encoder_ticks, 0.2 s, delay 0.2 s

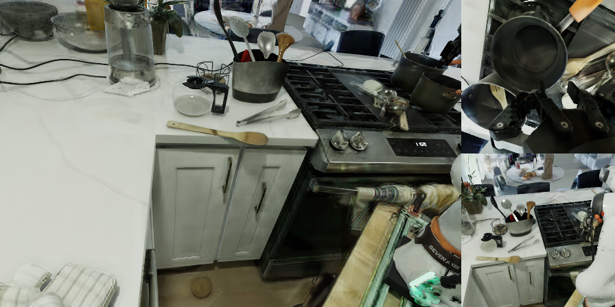R joints -50 17 -25 -89 13 115 -62, 229 -652 207, 9 -15 -98, 30 95 -12, 45. Camera 215 635 445, 44 -64 -63, -74 -66 15
1475,2245,1758,1033,2196,3353,1342,45

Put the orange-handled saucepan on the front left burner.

1498,2250,1748,1044,2144,3312,1402,44
